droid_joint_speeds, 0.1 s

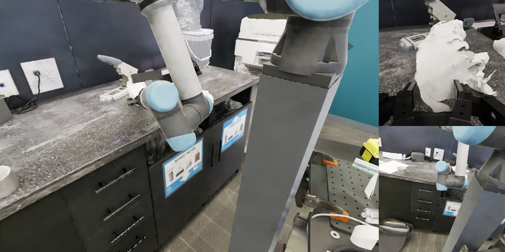R joints -166 -3 117 -265 -124 16, 479 116 109, 84 -37 -41, -40 -92 2, 43. Camera -123 526 422, 57 -63 -52, -74 -67 0

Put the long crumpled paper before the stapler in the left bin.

[0.04, -0.05, 0.05, 0.07, -0.07, 0.08, 0.96]
